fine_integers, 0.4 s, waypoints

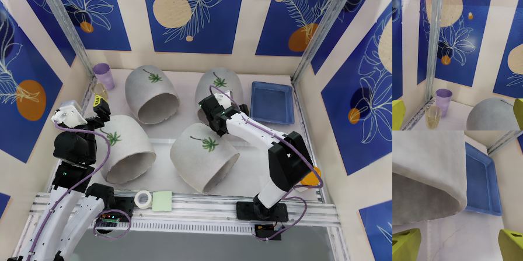R 366 -199 184, 69 -49 -53, -11 -80 59, 66. L 246 330 373, 95 25 16, 23 -96 17, 93. Camera -180 -42 930, 51 1 -86, 3 -100 1
36644,-19932,18357,23058,1813,9813,6552,24642,33006,37295,-19463,-4271,-23393,9300

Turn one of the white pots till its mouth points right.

37520,-20515,19057,22330,1727,9700,6416,24641,33006,37297,-19462,-4271,-23394,9300
